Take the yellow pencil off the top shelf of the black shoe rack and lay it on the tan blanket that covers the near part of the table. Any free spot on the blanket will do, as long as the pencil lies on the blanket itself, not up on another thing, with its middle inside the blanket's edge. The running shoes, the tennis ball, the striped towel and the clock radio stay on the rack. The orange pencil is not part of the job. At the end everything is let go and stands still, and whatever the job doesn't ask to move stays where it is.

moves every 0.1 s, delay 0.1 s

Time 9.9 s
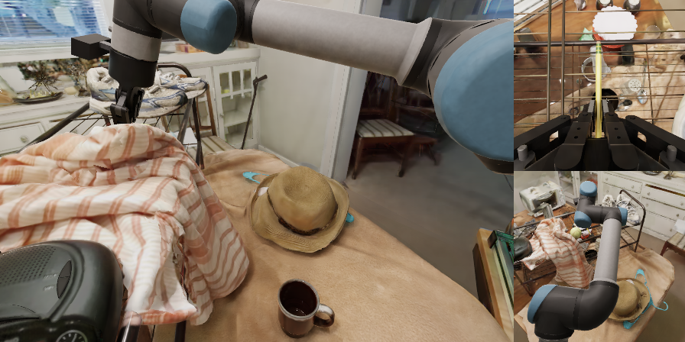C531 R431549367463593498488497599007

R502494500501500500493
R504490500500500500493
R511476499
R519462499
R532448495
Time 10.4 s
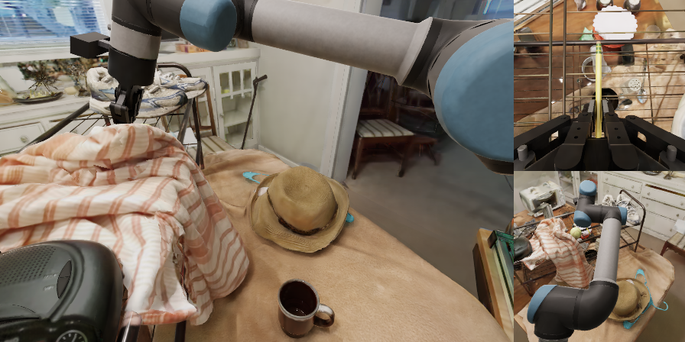C531 R432548366463593498488497599007

R543439492
R550438489
R555441487
R548451488
R540461490
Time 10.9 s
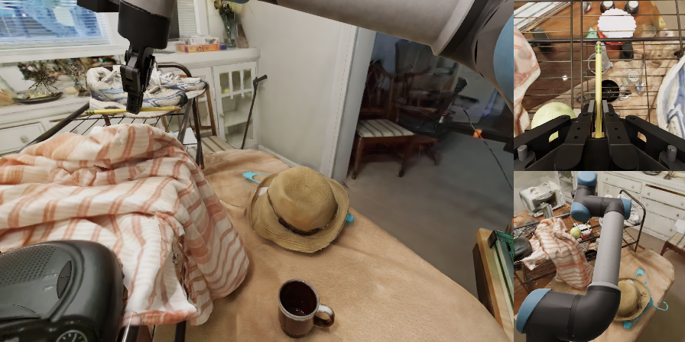C531 R443532363463593498488497599007

R528474494
R518483497
R511490500
R507494501
R505496502
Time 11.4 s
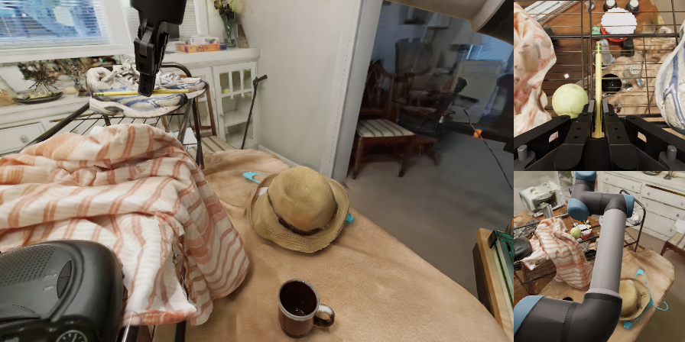C531 R450525361463593498488497599007

R504497502
R503497502
R502498502
hold
hold
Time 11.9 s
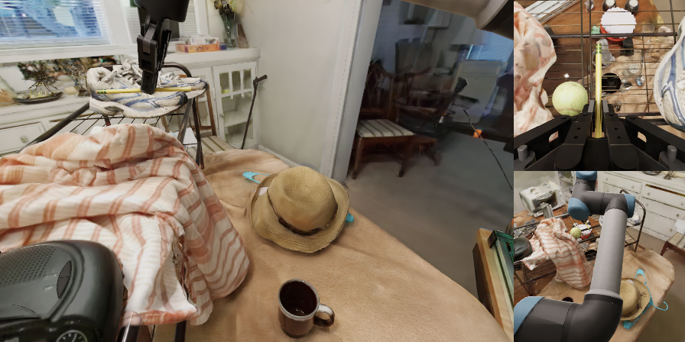C531 R452524362463593498488497599007

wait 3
R505500497
R511499496
R528497490
R544495486
R566494479
